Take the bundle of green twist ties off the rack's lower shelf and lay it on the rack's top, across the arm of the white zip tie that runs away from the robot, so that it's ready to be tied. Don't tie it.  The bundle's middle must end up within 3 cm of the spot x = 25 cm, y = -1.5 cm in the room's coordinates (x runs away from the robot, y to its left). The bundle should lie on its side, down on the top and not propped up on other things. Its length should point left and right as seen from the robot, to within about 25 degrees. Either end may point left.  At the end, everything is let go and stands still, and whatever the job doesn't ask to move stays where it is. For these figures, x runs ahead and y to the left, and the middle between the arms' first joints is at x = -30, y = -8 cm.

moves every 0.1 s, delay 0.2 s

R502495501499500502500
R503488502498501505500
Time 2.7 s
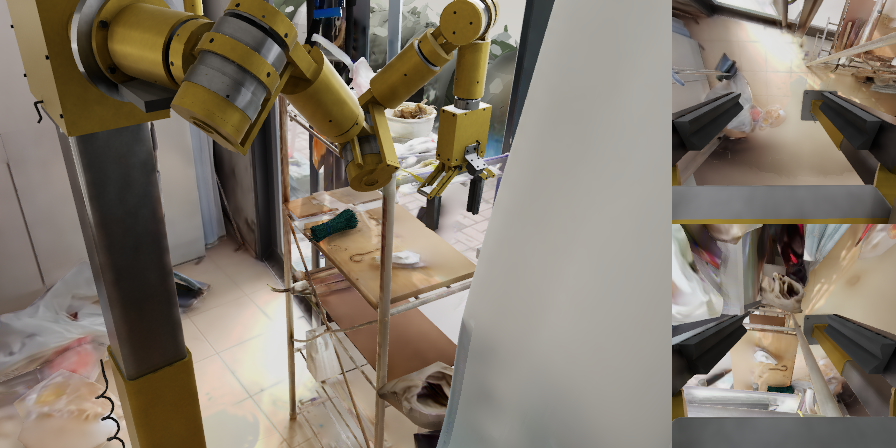C529 R554632486499600501417500444092e510582495 L402630671500600501560500420092e359583684

R508476507498501507500e512458514
R512467511497501507500e514444517
R515455526498500502500
R519449533498500497500
R518449541499498488500e480453522
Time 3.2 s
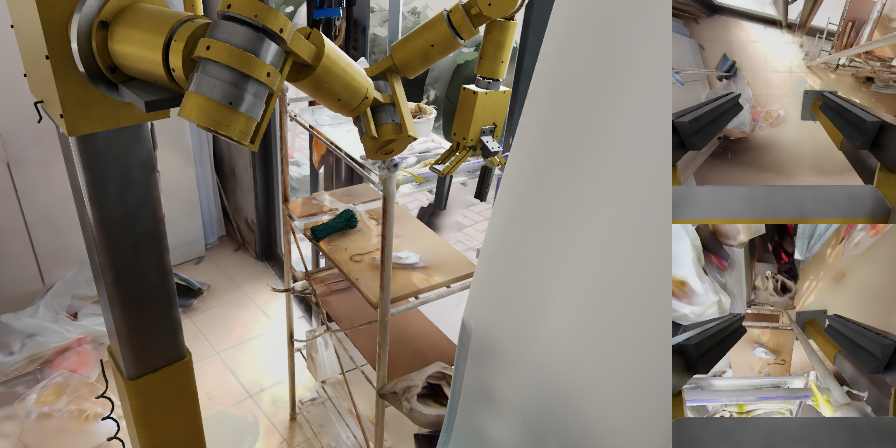C529 R557622489489599497416489446092e513569499 L402630671500600501560500420092e359583684

R514452546500495481500e462467527
R504458556502493475500
R501462557503493470500
R488470560504491470500
R480475560505489471500e446546502
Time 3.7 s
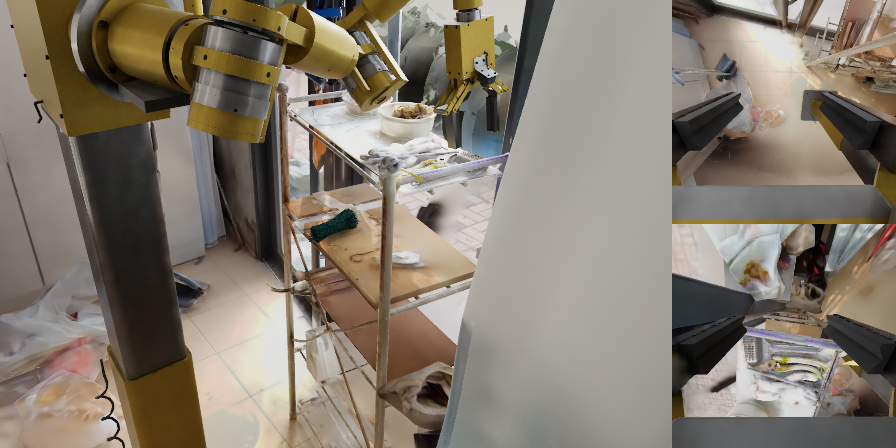C529 R567597514527596497421521443092e498557509 L402630671500600501560500420092e359583684

R466484556505485478500e462548493
R461490548502482482500
R452496540500479490500
R445501535498475495500e493522490
R445506527495475498500e500514493
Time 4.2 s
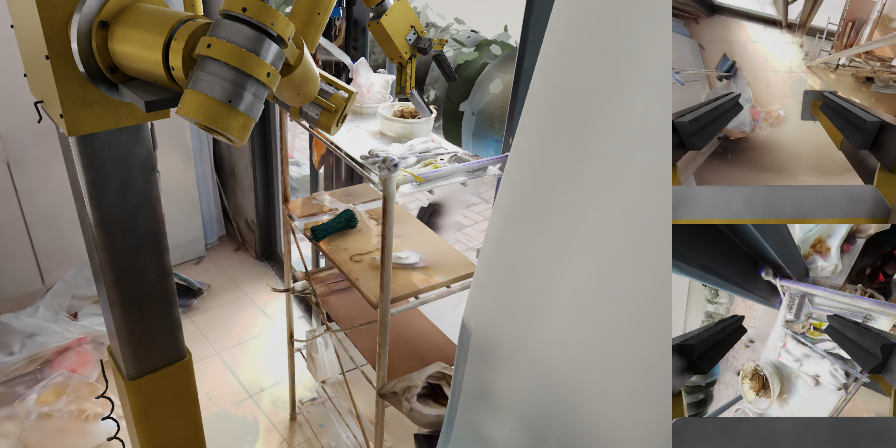C529 R550589542558580517453550427092e477574510 L402630671500600501560500420092e359583684

R444509522493473500500
R442514518492472502500
R441520515491473504500e501506497
R444526510490473504500e504509495
R449531506490474504500
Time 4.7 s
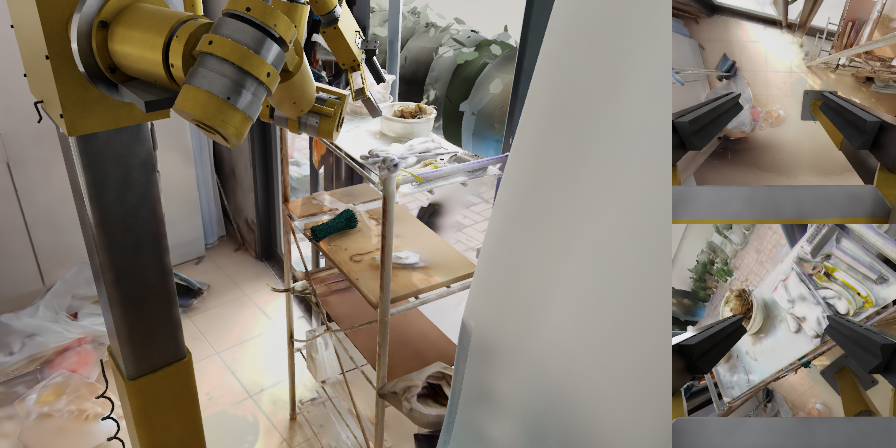C529 R518596555542585533495539408092e474581506 L402630671500600501560500420092e359583684

R453540503492476505500
R457547501494478506500e499529483
R465555498495481505500e503537475
R476560495495484502500
R482564494496487497500
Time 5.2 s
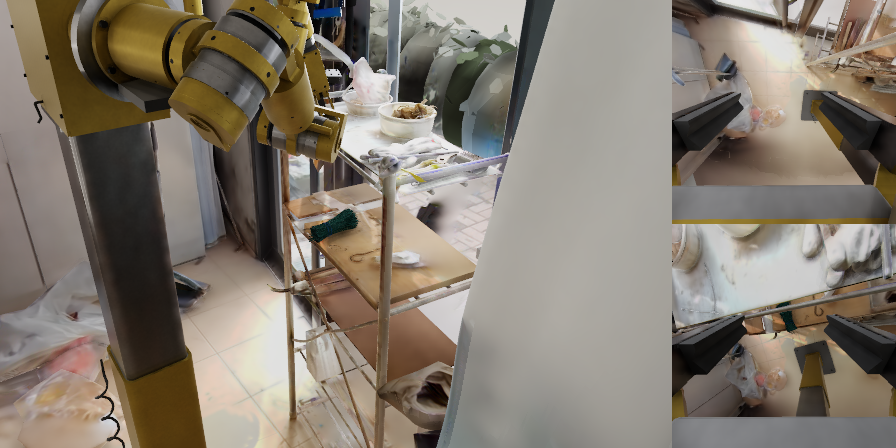C529 R495617557519592535533528410092e473592498 L402630671500600501560500420092e359583684

R485565495497488493500e501543456
R490565496497488485500e508541450
R498563498498488477500
R497552499500489476500
R496541500500490478500
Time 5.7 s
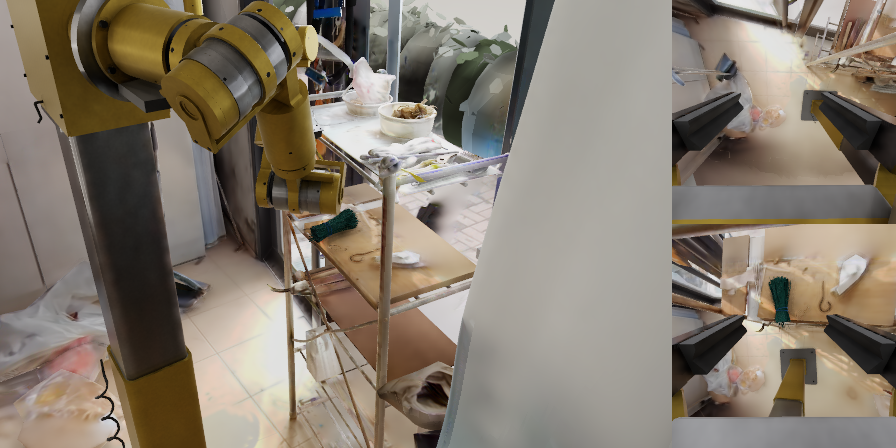C529 R489649558530588538557515419092e473611479 L402630671500600501560500420092e359583684

R497526501501492483500e510509480
R498515501501494488500e513504489
R503504502501497493500
hold
R500497501
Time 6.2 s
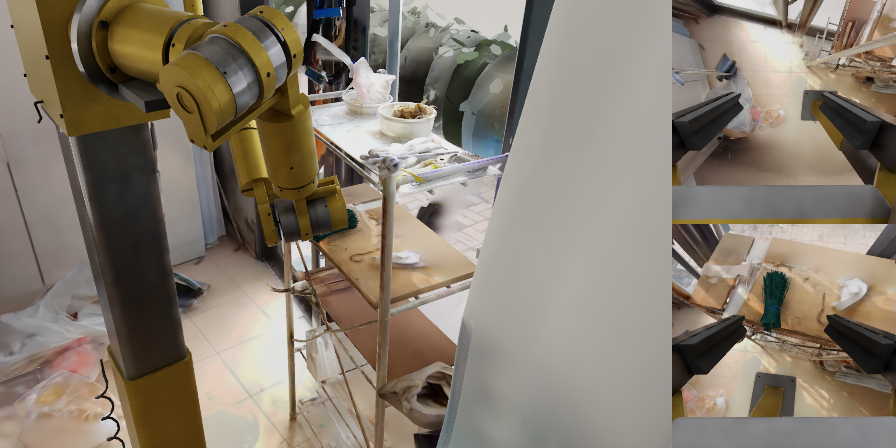C529 R488663558547578542567500426092e474618466 L402630671500600501560500420092e359583684

R500497501
R500497502
R500498501
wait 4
R501503505
R501505509
R503511516
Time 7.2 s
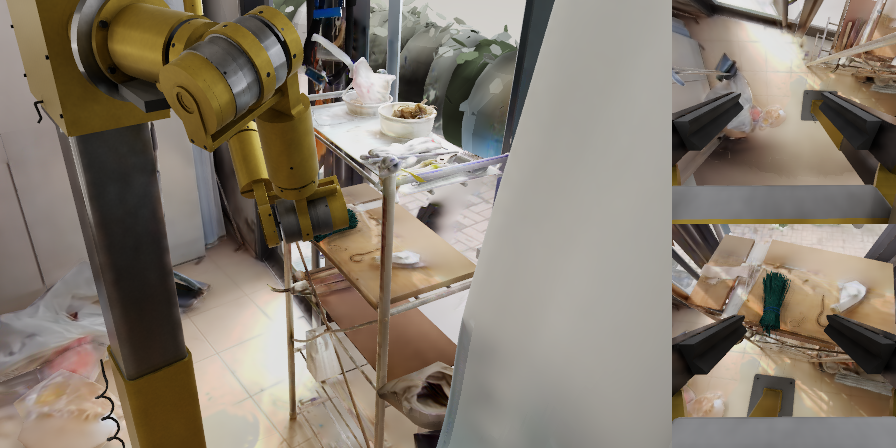C529 R489663559547577543567500426092e474618467 L402630671500600501560500420092e359583684

R506517522499502500500
R512525526
R515530529e505492514
R517531523e508493512
R518527518
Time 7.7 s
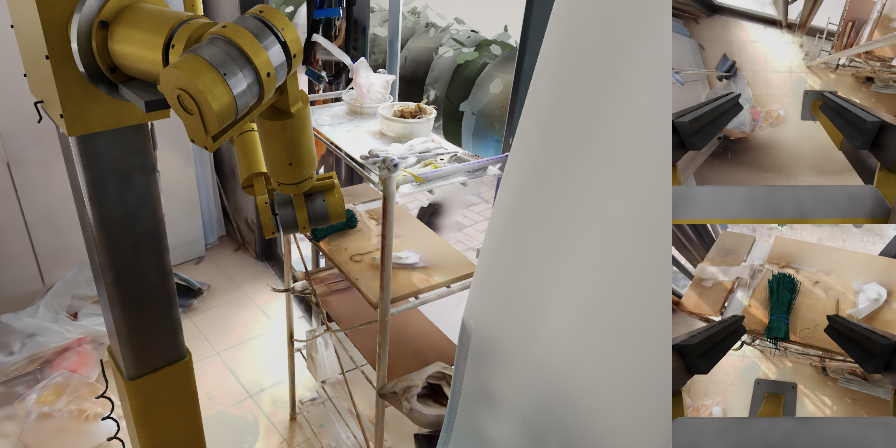C529 R493674571548577542566499425092e474616471 L402630671500600501560500420092e359583684

R515521512
R511515507
R508511505
R506509504
R503505502500501500460
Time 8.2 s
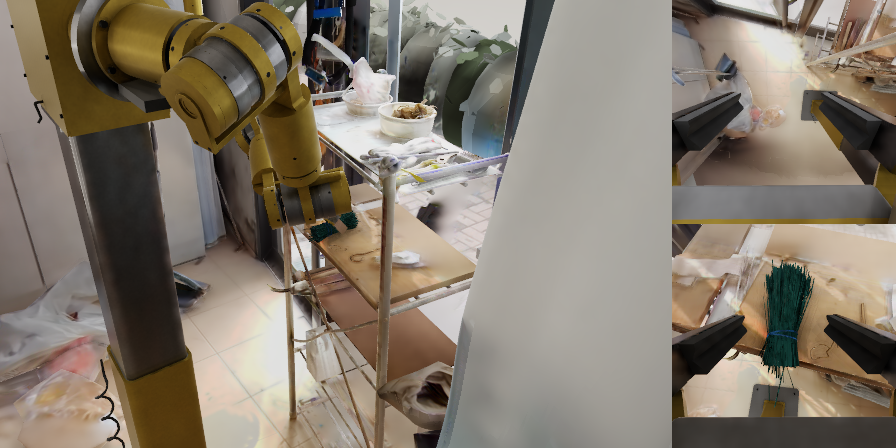C529 R500683577548577542566499425092e476614474 L402630671500600501560500420092e359583684

R501501501500501500460
R499499501500500500460
R500500500500500500460
R500500500500500500460
R500500500500500500464
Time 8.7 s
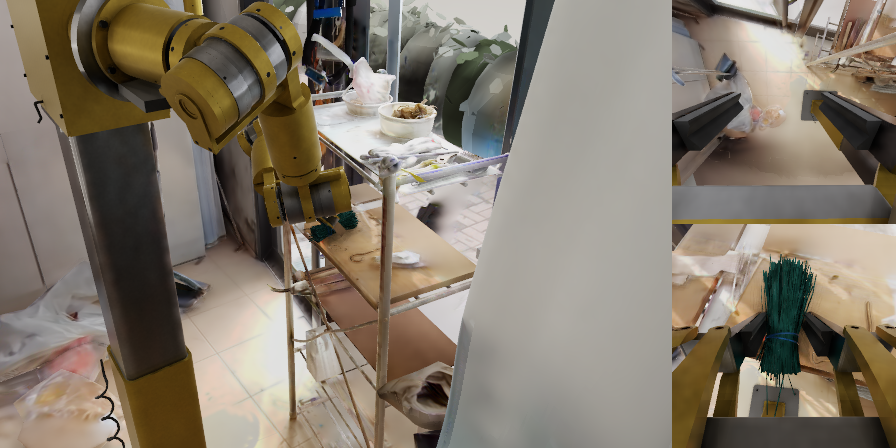C529 R500685578548577541565499424037e476614475 L402630671500600501560500420092e359583684

R500500500500500500466
R500500500500500500466
R500500500500500500466
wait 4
R498495499
R496489498
R491481498501496500490
R487475498502493500490
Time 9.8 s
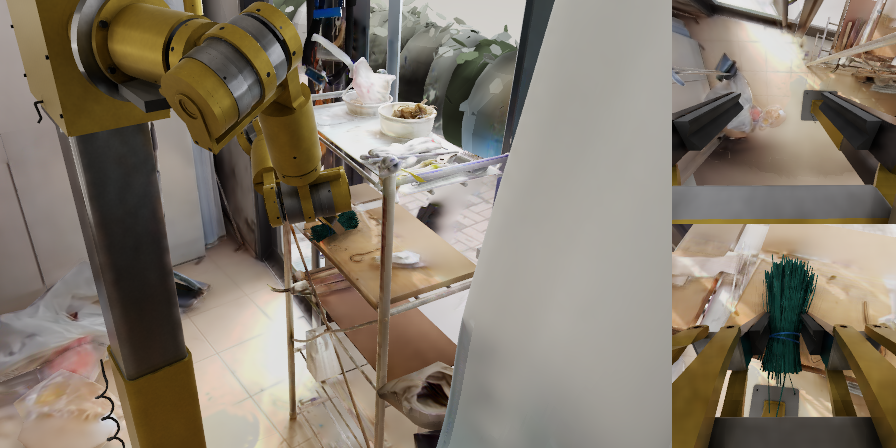C529 R500683577549577541565499424035e477614474 L402630671500600501560500420092e359583684

R479467498504487499490
R471461499505481499490
R467457499505475499490
R466454499506472498490
R470451499506473497490
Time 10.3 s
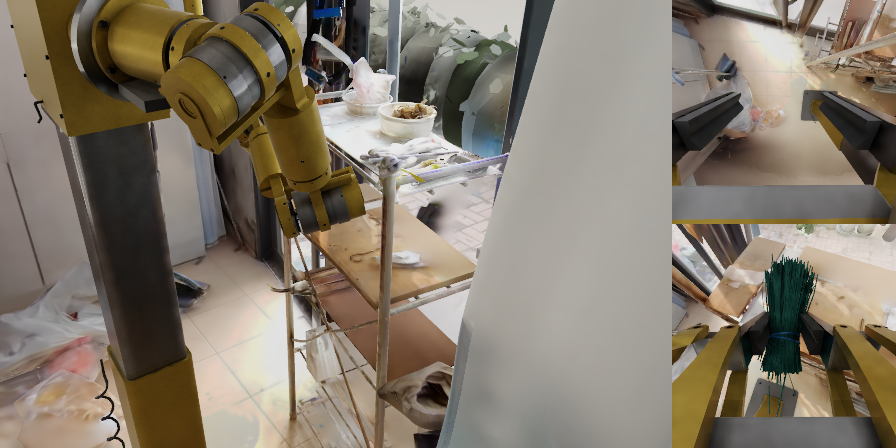C529 R485664578533574558585503447035e486615468 L402630671500600501560500420092e359583684

R471449499505473497490
R476444503504474496490
R481442505503475495490
R491441511502476495490e549454523
R501441516501476495490e549446524
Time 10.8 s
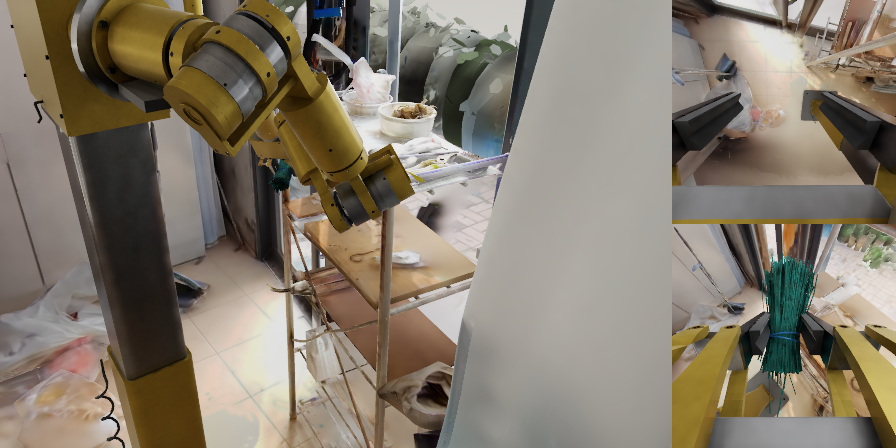C529 R467638577502569572600501497035e507605468 L402630671500600501560500420092e359583684

R520444526499479494490
R531449533497483495490
R539458537496486497490
R541467537495489499490
R541475536496492500490
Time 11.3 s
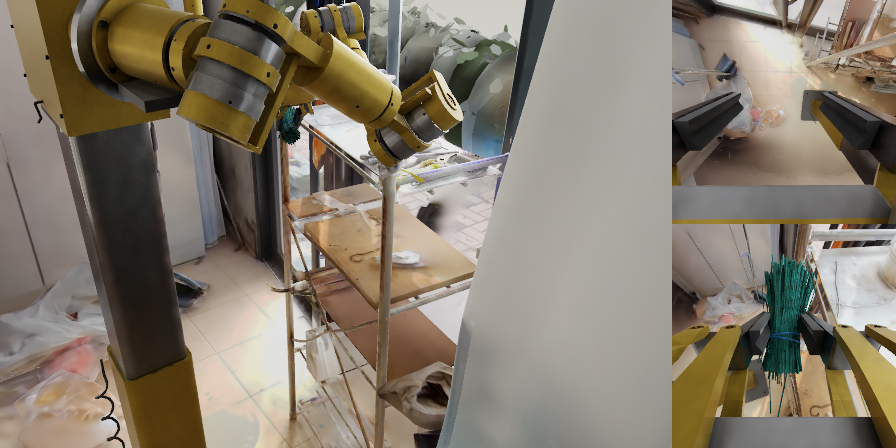C529 R474613590479573565593495536035e523581480 L402630671500600501560500420092e359583684

R537481534497493501490
R535492531497495502490
R532497529497497503490e484476524
R526503523498498502490e485482520
R518505519
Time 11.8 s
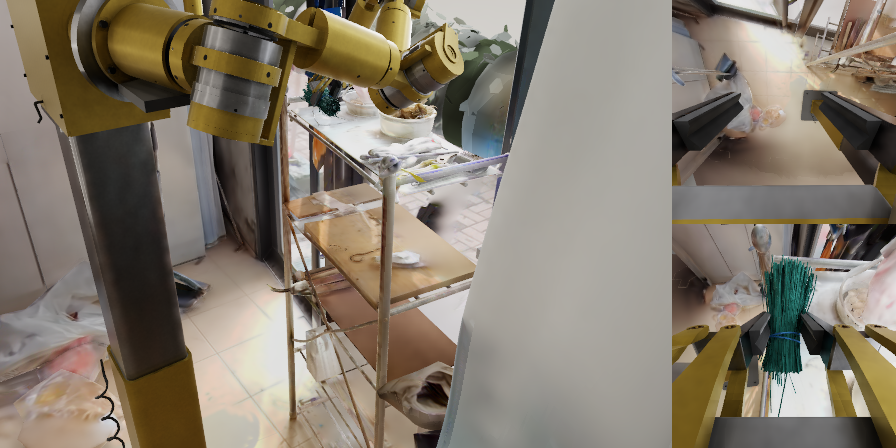C529 R495607606470577557587498549035e522565490 L402630671500600501560500420092e359583684

R513505513
R508504507
R504502504
R501500501
hold
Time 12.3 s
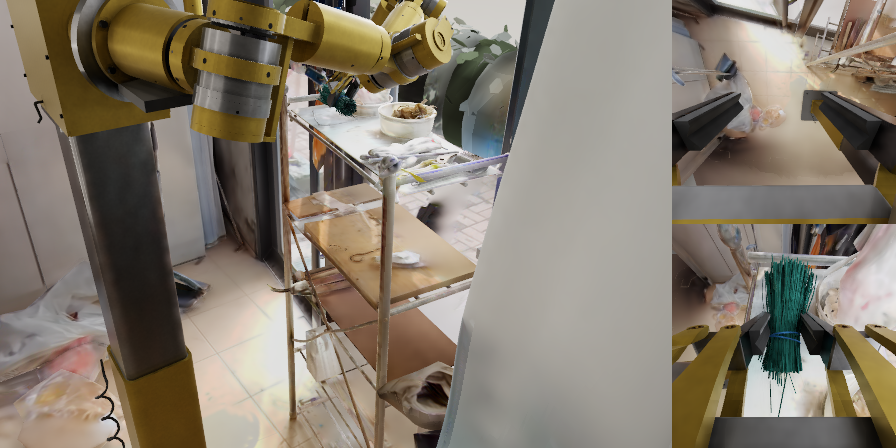C529 R502611612469577556587500549035e518559496 L402630671500600501560500420092e359583684

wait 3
R501504501
R500508501499500501490
R500512500
R500513501
R500511501
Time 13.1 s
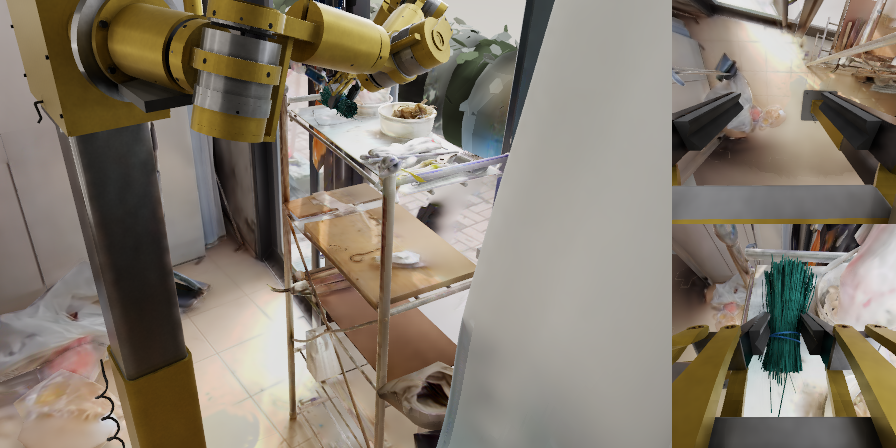C529 R503613612469577556587500549035e518560496 L402630671500600501560500420092e359583684

R499509500
R499507500
R499506499
R500504499
hold
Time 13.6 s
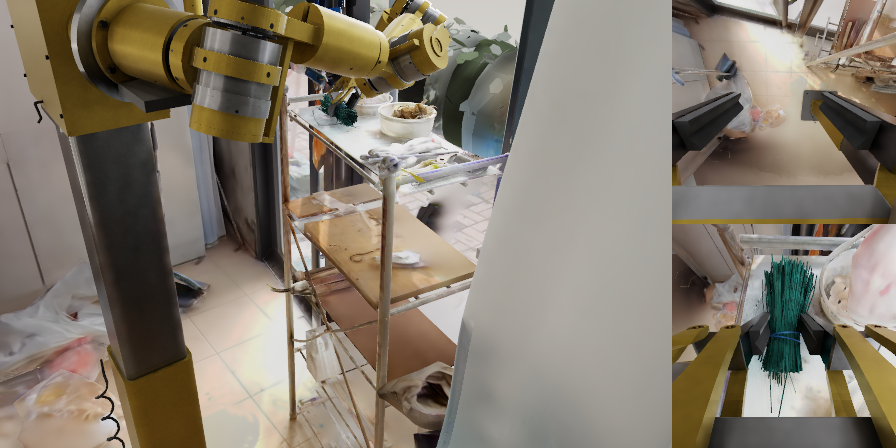C529 R502617612468577555587501549035e517561496 L402630671500600501560500420092e359583684

hold
hold
R500500500500499500524
R500500500500499500524
R500499501500500501522
R500500500500500500505
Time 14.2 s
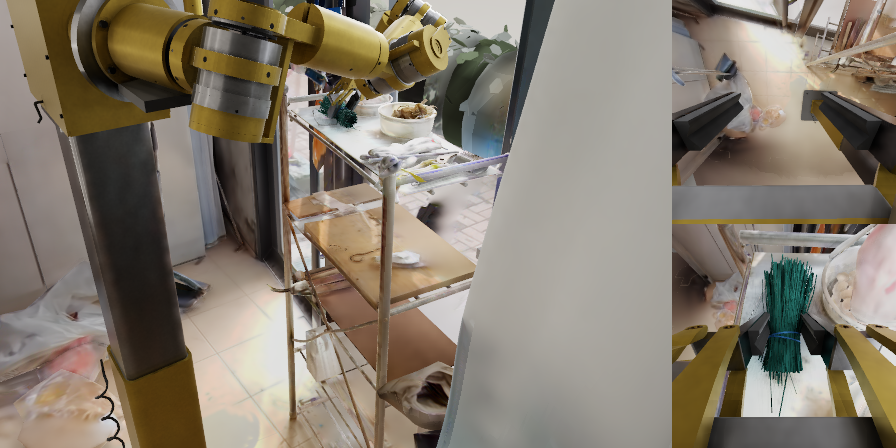C529 R502618612468577555587501550053e517562496 L402630671500600501560500420092e359583684

hold
hold
hold
R500496499500500500513
R501492497501500500513
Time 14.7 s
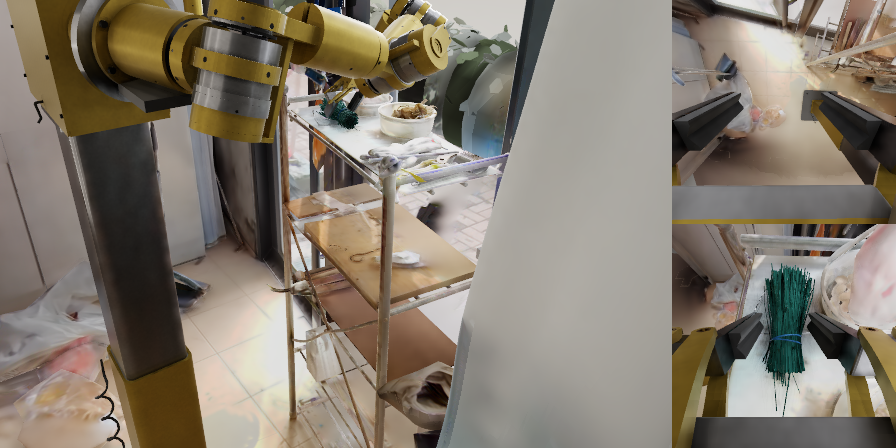C529 R502617612468577555587501550057e518562496 L402630671500600501560500420092e359583684

R503485494501500500509
R505479492
R505472489
R506465487
R506467488
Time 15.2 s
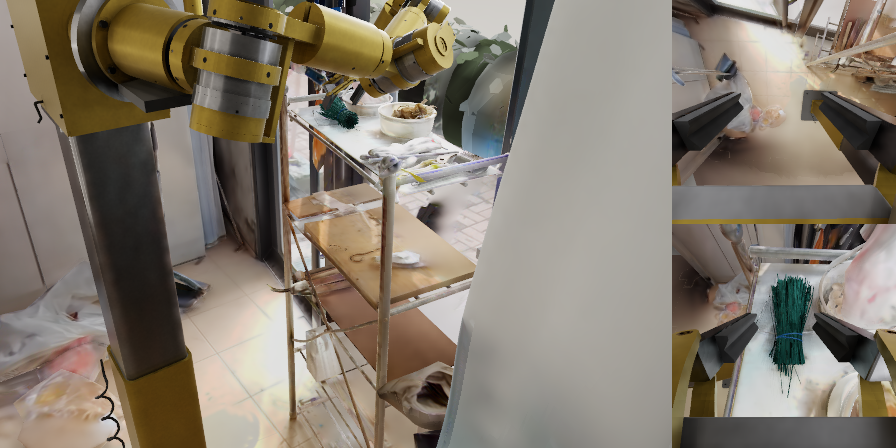C529 R502609609467576555587501550070e520560494 L402630671500600501560500420092e359583684

R505471489
R504480492
R503487495
R501494497e498501502
R501498499e497502503
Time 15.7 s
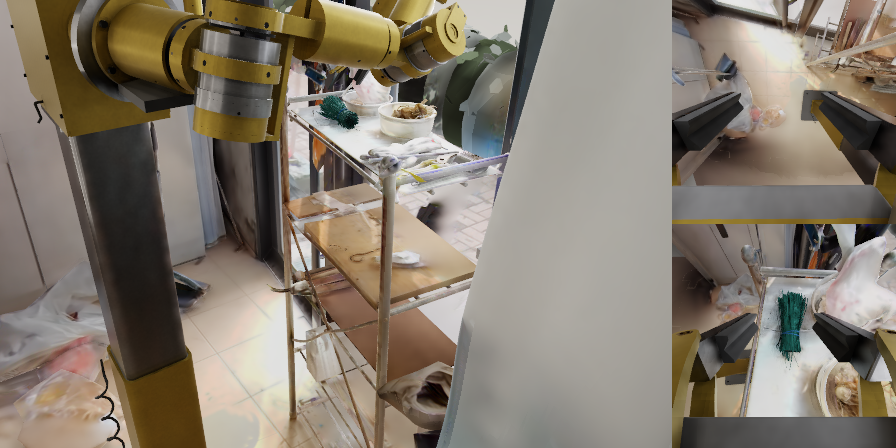C529 R504596603467576556587500550070e524556492 L402630671500600501560500420092e359583684

hold
hold
hold
hold
hold
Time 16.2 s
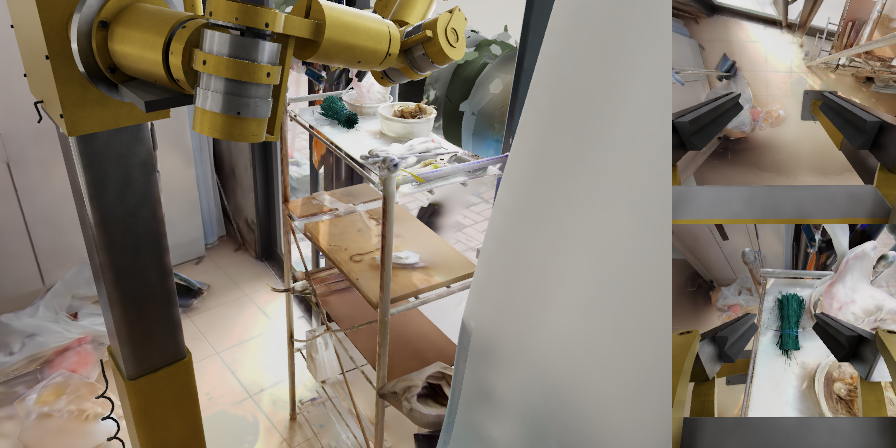C529 R505595603468576556587500549070e524556492 L402630671500600501560500420092e359583684

hold
hold
hold
hold
hold
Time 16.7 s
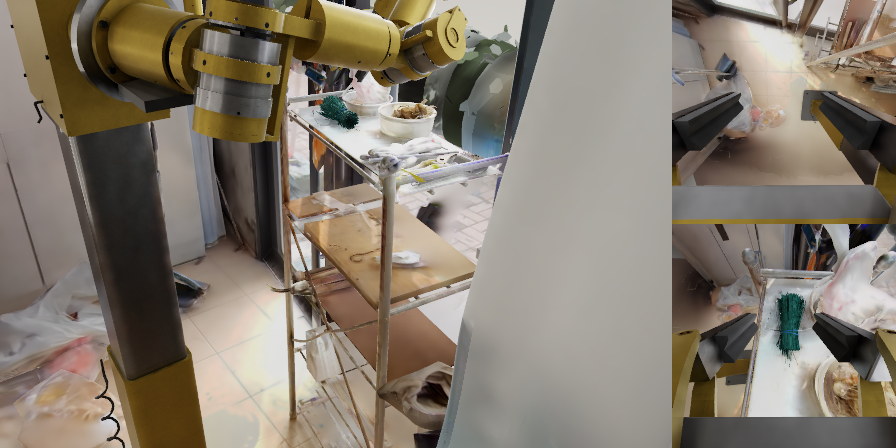C529 R505595603468576556587500549070e524556492 L402630671500600501560500420092e359583684

hold
hold
hold
hold
hold
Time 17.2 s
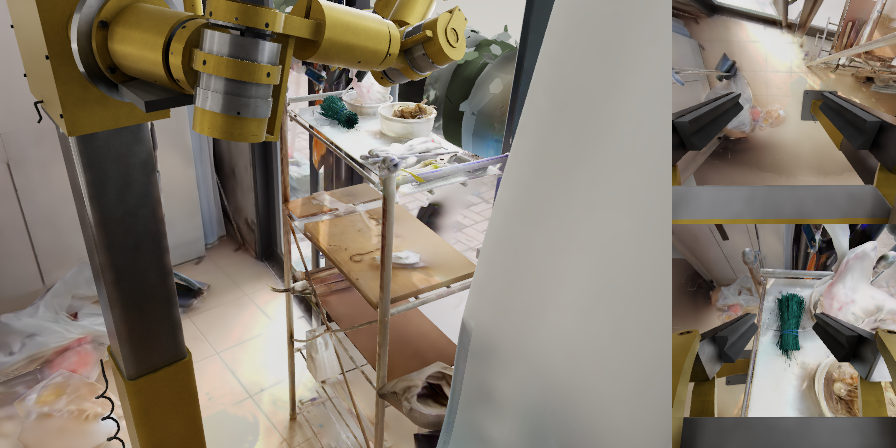C529 R505595603468576556587500550070e524556492 L402630671500600501560500420092e359583684

done
